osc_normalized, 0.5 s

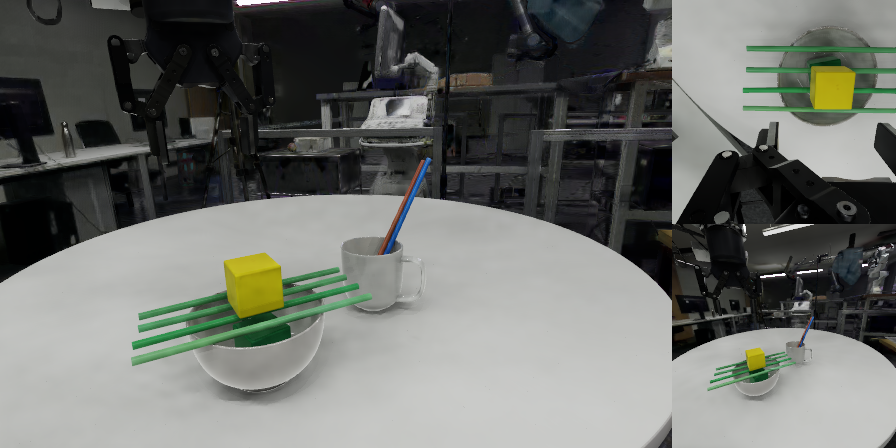R 361 -170 259, 0 1 -100, 81 -59 0, 75. Camera 57 -455 300, 86 43 -28, 44 -90 -4

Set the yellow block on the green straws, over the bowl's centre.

[0.003, -0.002, -0.001, 0.000, 0.000, 0.000, -0.72]
